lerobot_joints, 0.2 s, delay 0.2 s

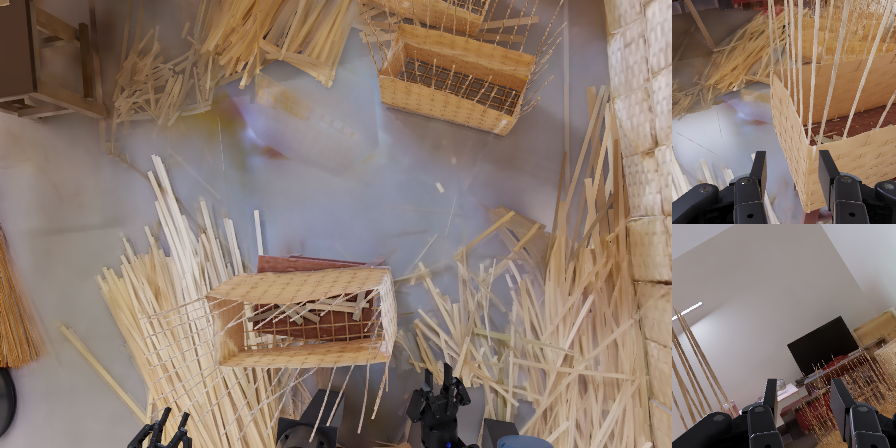R joints 10 -110 -140 169 20 -72, 346 -34 281, 93 11 34, 27 -84 -46, 38. L joints 162 -123 143 -129 -147 67, 171 505 291, 85 -9 -51, -11 -99 0, 38. Camera 633 25 1263, -2 18 -98, 10 -98 -18
{"right_j1.pos": 10.4, "right_j2.pos": -109.5, "right_j3.pos": -139.6, "right_j4.pos": 168.7, "right_j5.pos": 20.4, "right_j6.pos": -71.5, "right_grip.pos": 43, "left_j1.pos": 162.0, "left_j2.pos": -123.3, "left_j3.pos": 143.3, "left_j4.pos": -129.3, "left_j5.pos": -147.2, "left_j6.pos": 67.0, "left_grip.pos": 43}

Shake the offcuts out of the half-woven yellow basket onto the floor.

{"right_j1.pos": 19.8, "right_j2.pos": -117.8, "right_j3.pos": -138.8, "right_j4.pos": 167.8, "right_j5.pos": 20.0, "right_j6.pos": -86.2, "right_grip.pos": 44, "left_j1.pos": 156.4, "left_j2.pos": -115.4, "left_j3.pos": 150.2, "left_j4.pos": -144.1, "left_j5.pos": -151.7, "left_j6.pos": 67.2, "left_grip.pos": 44}
